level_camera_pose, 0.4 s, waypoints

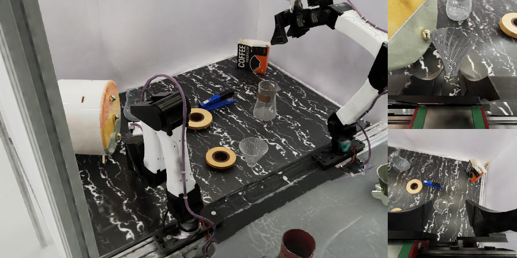R 311 626 1340, -60 47 65, 72 -3 69, 89. L -179 913 1015, -22 32 92, 97 1 23, 35. Camera 938, 0 62 79, 100 0 0
R578657585440547565572497569089 L455728504478532592597501523035

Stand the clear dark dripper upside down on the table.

L484710511479562575587478543000
